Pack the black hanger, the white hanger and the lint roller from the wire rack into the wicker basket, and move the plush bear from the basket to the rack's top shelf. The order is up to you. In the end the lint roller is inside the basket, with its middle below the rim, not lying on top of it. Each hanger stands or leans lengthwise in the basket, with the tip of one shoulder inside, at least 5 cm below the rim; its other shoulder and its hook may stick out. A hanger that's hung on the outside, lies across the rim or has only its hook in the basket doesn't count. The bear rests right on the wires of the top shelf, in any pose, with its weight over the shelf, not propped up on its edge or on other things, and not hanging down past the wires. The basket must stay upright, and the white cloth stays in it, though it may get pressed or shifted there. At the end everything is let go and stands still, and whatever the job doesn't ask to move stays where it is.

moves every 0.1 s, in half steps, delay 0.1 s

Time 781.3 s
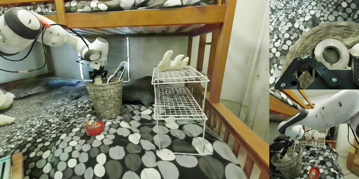C518 R427568521471586542584501555063e393488389

R496530520501500508490
R492524515501500506490
R490520515501500506490
R490518513501500506490
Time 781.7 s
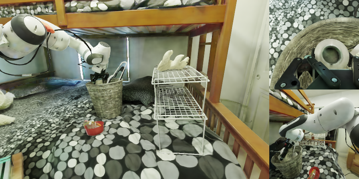C518 R427573522470585542584503555063e395492390

R492518513501500506490
R495518511
R495518511
R495514511
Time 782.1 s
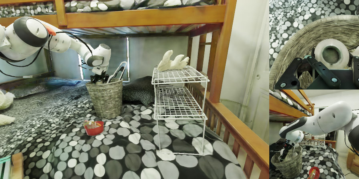C518 R427575523469585542584504555063e395493391

R493508511
R493502511
R493498511
R493498511
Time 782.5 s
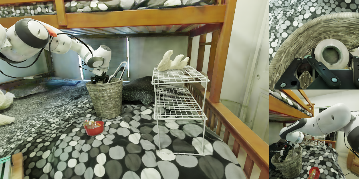C518 R427577523468585542583504555063e396494391

R493498511
R495500509
R497500508
R500502504
